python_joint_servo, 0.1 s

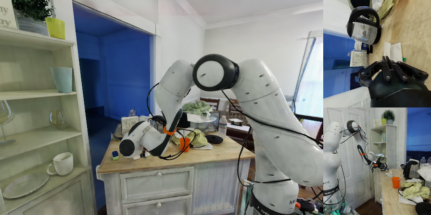R joints 21 30 -11 -117 -86 127 37, 649 -56 72, 45 -77 -45, -45 24 -86, 8. Camera 98 534 511, 56 -80 -22, -82 -57 1
arm.servo_j([0.364, 0.523, -0.190, -2.043, -1.508, 2.221, 0.650])
arm.gripper.move(0.008)

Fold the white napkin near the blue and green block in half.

arm.servo_j([0.425, 0.491, -0.193, -2.160, -1.564, 2.156, 0.833])
arm.gripper.move(0.000)
